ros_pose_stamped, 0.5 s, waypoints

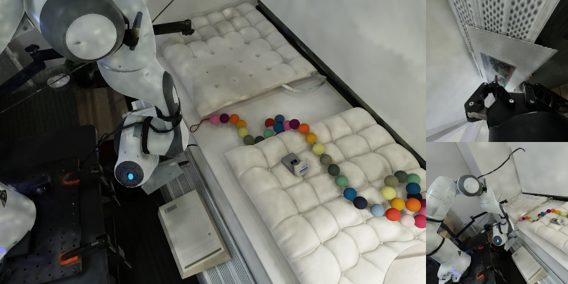R 353 271 9, 16 68 -72, -91 -17 -37, 55. Camera 394 -369 897, 15 56 -81, 97 -26 0
pose: {position: {x: 0.3531, y: 0.2711, z: 0.0087}, orientation: {x: -0.750, y: 0.543, z: 0.143, w: 0.349}}
gripper: {position: 0.0550}

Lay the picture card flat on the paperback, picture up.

pose: {position: {x: 0.3424, y: 0.2714, z: 0.0328}, orientation: {x: -0.749, y: 0.547, z: 0.152, w: 0.341}}
gripper: {position: 0.0078}
